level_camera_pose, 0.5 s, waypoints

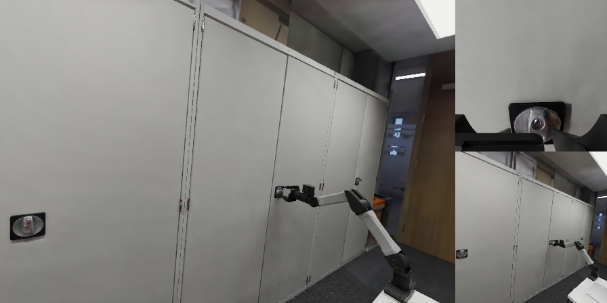R 428 368 1362, -56 0 83, -2 100 -2, 62. Camera 619, 1 8 100, 100 -10 0
R607592590444500583498600498062

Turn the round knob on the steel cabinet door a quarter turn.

R607594591444503583499600496062
